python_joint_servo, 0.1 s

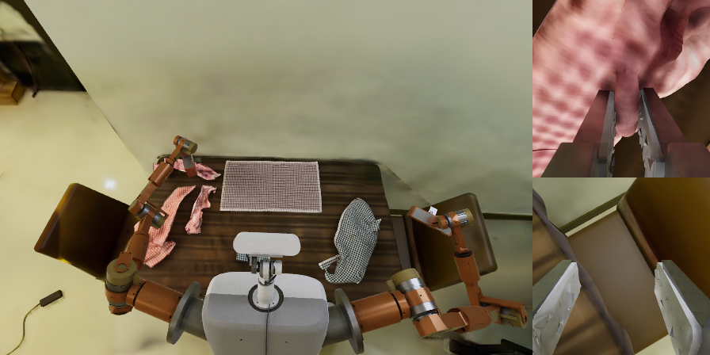R joints 113 -37 -57 -118 44 106 46, 402 -653 195, 41 -24 -88, -50 -87 0, 33. L joints 1 67 -53 -47 -45 88 44, 700 422 60, 11 -1 -99, -93 -34 -10, 8. Camera -133 -17 1427, 50 3 -86, 5 -100 -1
right.servo_j([1.978, -0.648, -0.994, -2.057, 0.773, 1.842, 0.798])
right.gripper.move(0.033)
left.servo_j([0.022, 1.173, -0.917, -0.816, -0.789, 1.528, 0.772])
left.gripper.move(0.008)

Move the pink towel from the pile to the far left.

right.gripper.move(0.032)
left.servo_j([0.027, 1.174, -0.918, -0.809, -0.787, 1.520, 0.775])
left.gripper.move(0.036)
